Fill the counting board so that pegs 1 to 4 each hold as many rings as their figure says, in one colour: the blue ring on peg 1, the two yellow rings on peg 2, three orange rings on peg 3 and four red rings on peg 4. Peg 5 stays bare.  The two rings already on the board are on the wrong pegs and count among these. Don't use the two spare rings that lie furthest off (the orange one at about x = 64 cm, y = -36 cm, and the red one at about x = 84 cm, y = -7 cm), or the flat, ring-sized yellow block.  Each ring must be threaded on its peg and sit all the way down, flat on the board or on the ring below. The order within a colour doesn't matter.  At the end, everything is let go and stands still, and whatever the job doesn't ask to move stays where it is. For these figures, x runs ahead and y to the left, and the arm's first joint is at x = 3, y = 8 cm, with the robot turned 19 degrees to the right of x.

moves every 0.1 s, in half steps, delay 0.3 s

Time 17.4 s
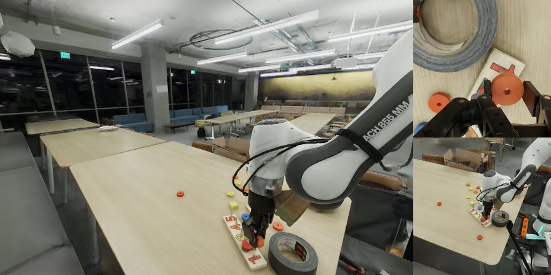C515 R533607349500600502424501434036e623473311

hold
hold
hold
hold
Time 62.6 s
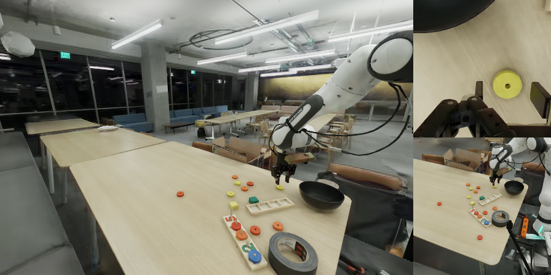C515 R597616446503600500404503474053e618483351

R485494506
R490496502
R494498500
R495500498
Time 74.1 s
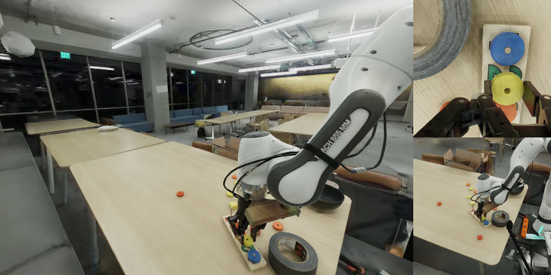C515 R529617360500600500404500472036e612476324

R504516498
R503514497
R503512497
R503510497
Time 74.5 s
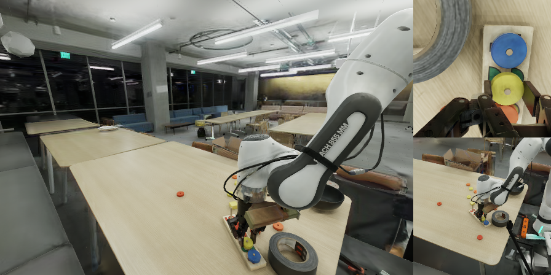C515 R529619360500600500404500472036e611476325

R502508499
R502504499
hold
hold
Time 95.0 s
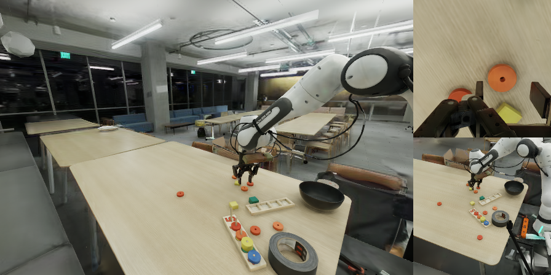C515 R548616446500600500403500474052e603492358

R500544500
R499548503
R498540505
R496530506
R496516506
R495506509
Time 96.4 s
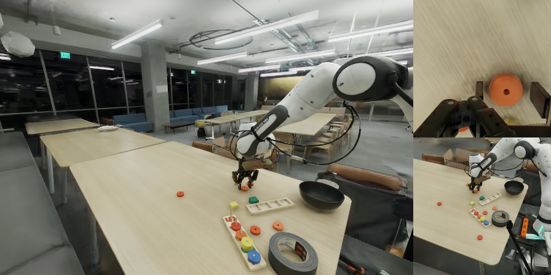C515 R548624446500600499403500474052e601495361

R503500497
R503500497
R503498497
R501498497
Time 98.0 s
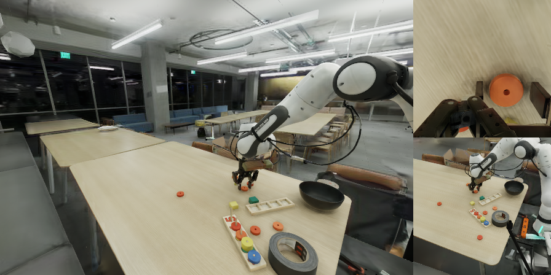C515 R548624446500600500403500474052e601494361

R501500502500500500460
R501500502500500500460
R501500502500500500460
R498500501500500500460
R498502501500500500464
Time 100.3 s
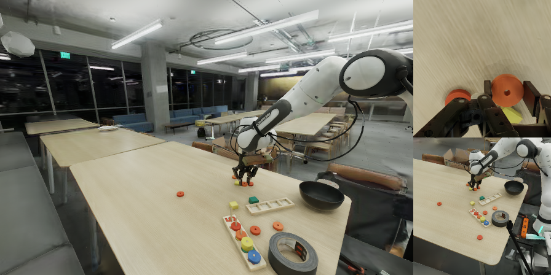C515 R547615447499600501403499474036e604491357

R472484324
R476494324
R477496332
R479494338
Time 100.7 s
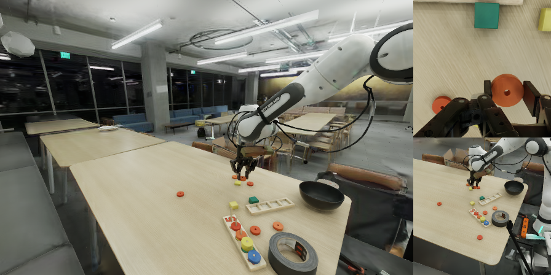C515 R541603431498600499404498473036e608483346

R479492342506500498490
R480490344506500498490
R479490349507500497490
R479490353506502498490
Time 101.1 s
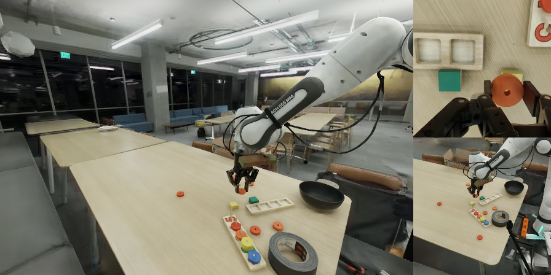C515 R534603405499600497404498473036e611478336

R482502371506502498490
R485514388506502498490
R491532426
R497548456
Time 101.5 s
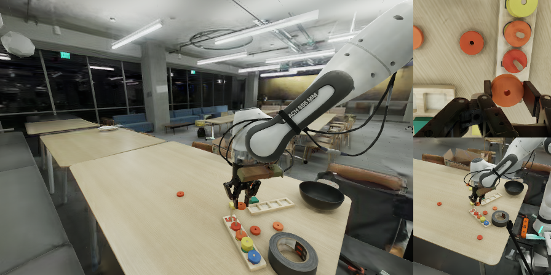C515 R528603381499600497404499473036e614476327

R503546486
R503542501
R500530504
R499518507
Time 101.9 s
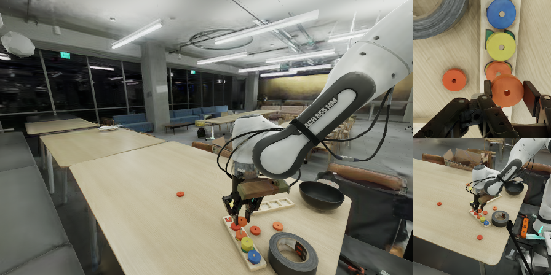C515 R526607368499600498404499474036e614475324

R499510507
R499506507
R499506507
R499508507
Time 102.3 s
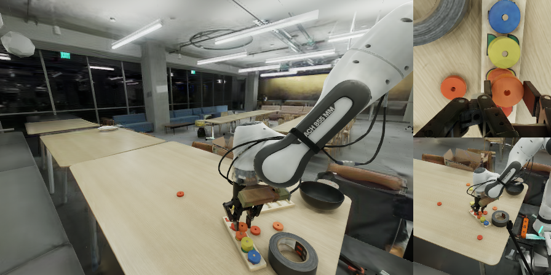C515 R527611367500600498403499474036e612476325

R498508505
R497508503
R497508503
R497506503
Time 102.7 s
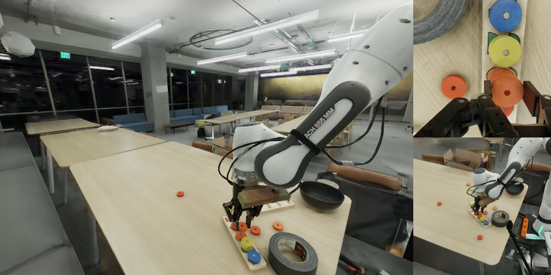C515 R527612368500600499403500474036e612476325

R499506503
R499504503
R499504503
R499502503
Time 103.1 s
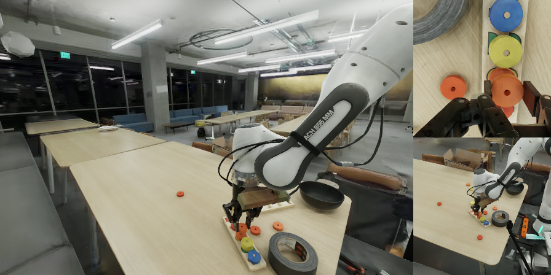C515 R527613368500600499403500474036e611476326

R499502503
hold
hold
hold
hold
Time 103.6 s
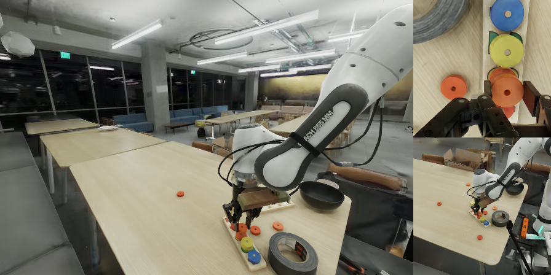C515 R527613368500600500403500474036e611476326

hold
hold
R498506501
R498514501
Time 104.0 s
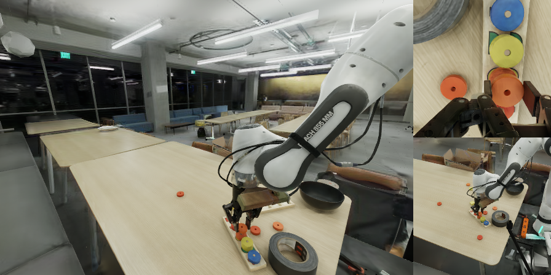C515 R527613368500600500403500474036e611476326

R498520501
R500524500
R502520499
R502516499
R500516500
R500512500
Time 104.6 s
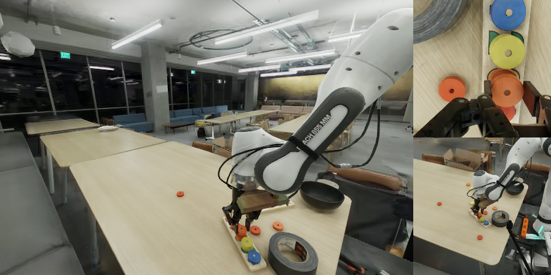C515 R526616368500600500403500474036e610477327

R502508499
hold
hold
hold
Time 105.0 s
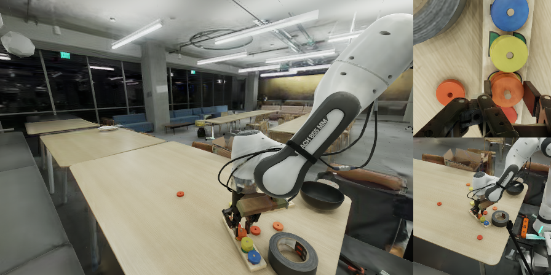C515 R526618368500600500403500474036e608477329

R503500501500500500516
R503500501500500500516
R502498499500500500516
R502498499500500500512
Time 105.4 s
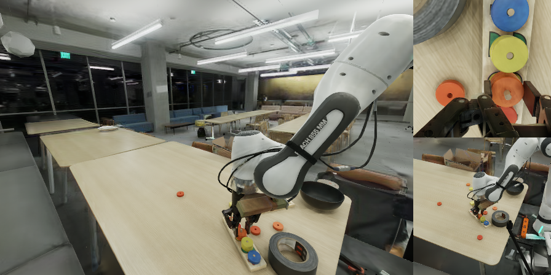C515 R526618368500600500403500474036e608477329

R502478499
R502458499
R522422506
R543392511
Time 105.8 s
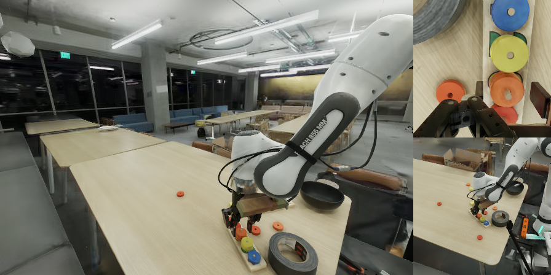C515 R526618368500600500403500474052e608477328

R590400524
R628422532
R660454537
R672478536
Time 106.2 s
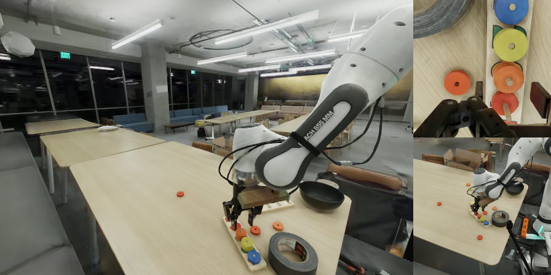C515 R528611370501600501403501475053e613476325

R658502528
R638518520
R594538509
R559554502500496504500
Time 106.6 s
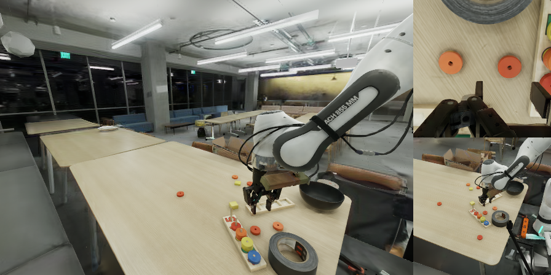C515 R548604379501600501403502475053e626473318

R530552499
R516548498
R510532503
R507518506
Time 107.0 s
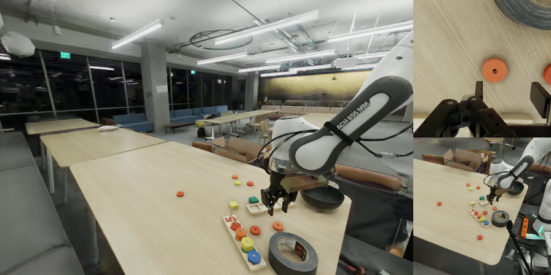C515 R562610381501600501403501475053e630473316

R505508507
R505502507
R505500507
R505500507
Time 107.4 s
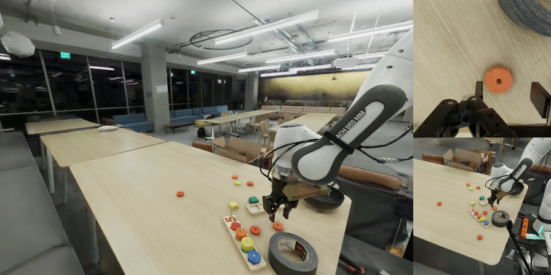C515 R563615380500600501403500475053e628473318

hold
hold
R496500495
R494500496
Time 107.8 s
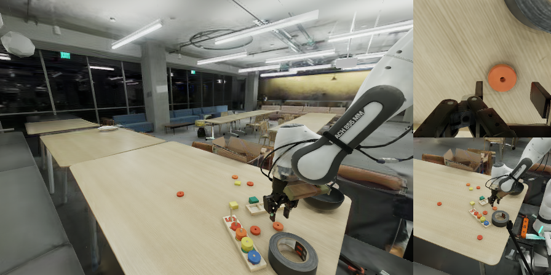C515 R564615381500600501404500474053e628473319

R497500497
hold
hold
hold
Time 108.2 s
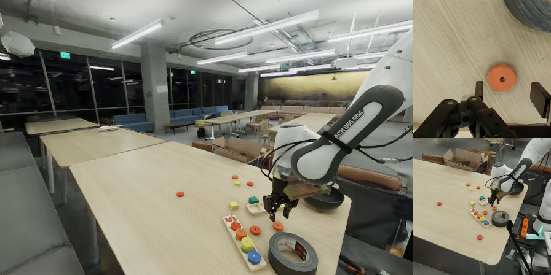C515 R564615381500600500404500473053e627473318

R501516502
R501534502
R503544501
R504550498
R504542498
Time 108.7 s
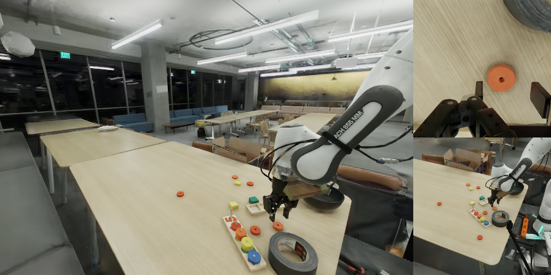C515 R564616381500600501404500474053e627473319

R504532498
R502518499
R502508499
hold
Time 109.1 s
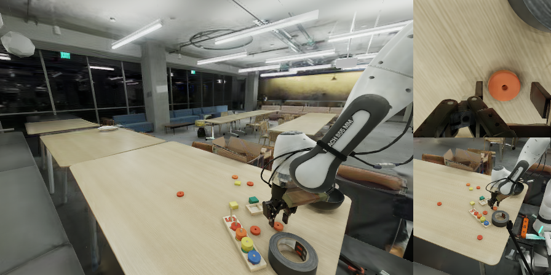C515 R564622381500600500403500474053e623474323

hold
hold
R500500500500498500460
R500500500500498500460
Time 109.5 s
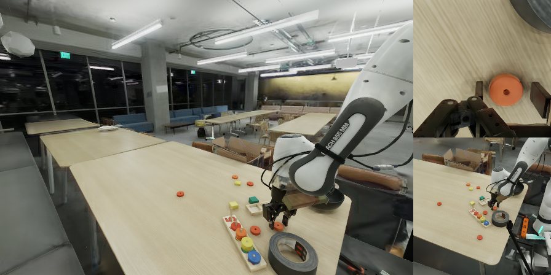C515 R564624381500600500403500474053e621474325

R500500500500500500460
R500500500500500500460
R502500499500500500464
R502500499500500500464
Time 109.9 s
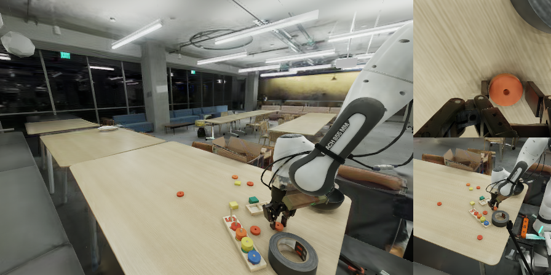C515 R564624381500600500404500474039e621474325

R502500499500500500464
hold
hold
hold
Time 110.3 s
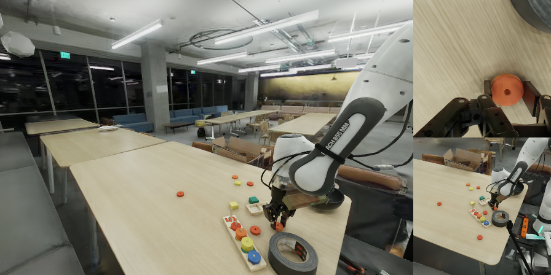C515 R564624381500600500404500474036e622474325

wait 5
R502480499
R502462499
R499422498
R498388496
R464372486
R431370474
R391406456
R364444441
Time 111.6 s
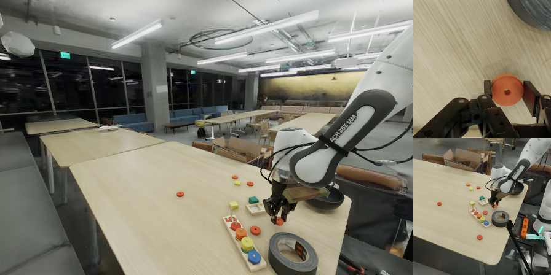C515 R564616382500600500404500473036e626473320

R354478438
R353496441494504496490
R366518453493506494490
R378532461493506494490
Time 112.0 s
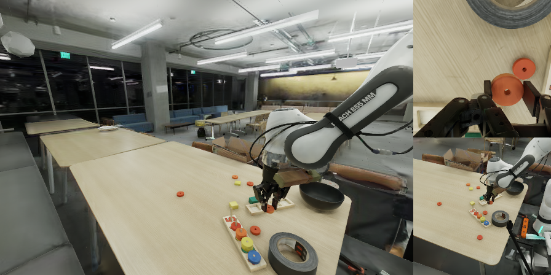C515 R550602377498600503404499472036e630473313

R412548475493506494490
R438558486496504495490
R462554496
R474544500
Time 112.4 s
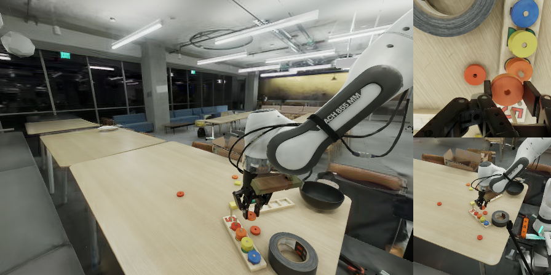C515 R532603369498600501404499472036e621474319

R478526500
R480510499
R483502500
R483498500
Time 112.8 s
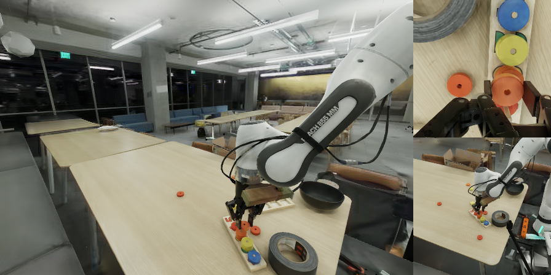C515 R529611368499600499404499472036e614475324

R485500500
R486502497
R490506496
R494506496
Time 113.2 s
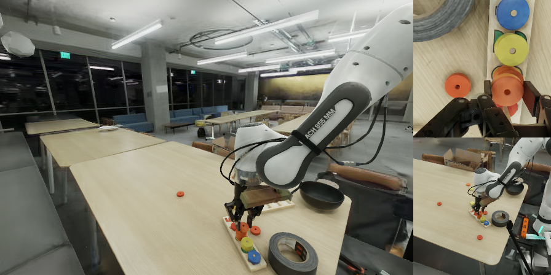C515 R528612369500600499404499473036e612476325

R495506498
R495506498
R495504498
R495504498
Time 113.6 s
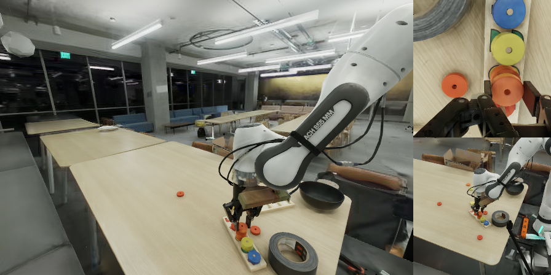C515 R527613368500600500404500473036e612476326

R495502498
R495502498
R495502498
R497502499
hold
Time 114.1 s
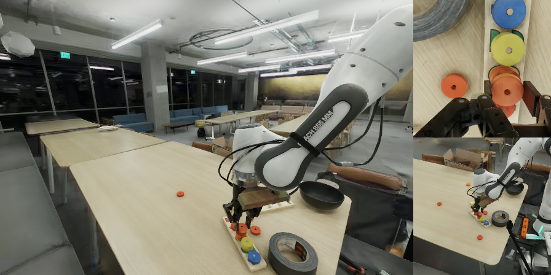C515 R527613368500600500404500473036e611476326

hold
hold
hold
R500504500
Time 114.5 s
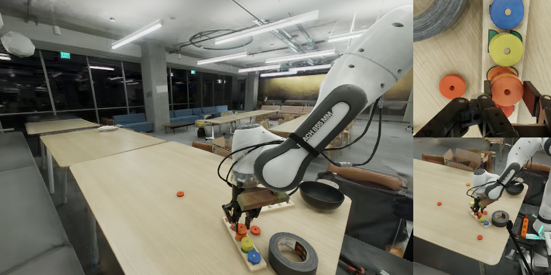C515 R526613368500600500404500473036e611476327

R500508500
R500512500
R502514499
R502512499
R502508499
R502504499
hold
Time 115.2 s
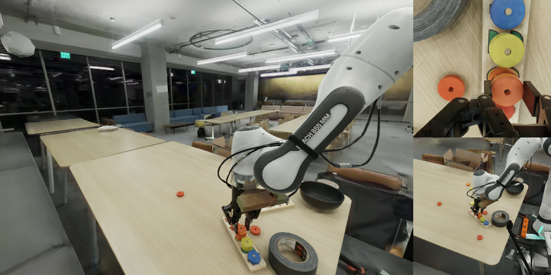C515 R526615368500600500404500473036e610477327

hold
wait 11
R504500498500500500516
R504500498500500500516
R504500498500500500516
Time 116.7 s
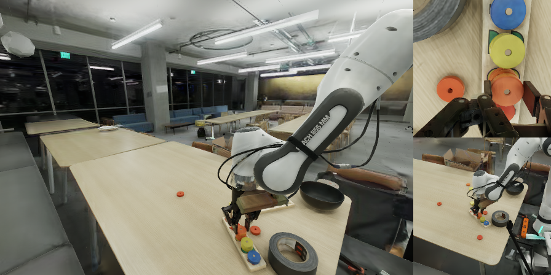C515 R526615368500600500404500473036e610477328

R502498499500500500511
R499476503
R499458503
R491430482
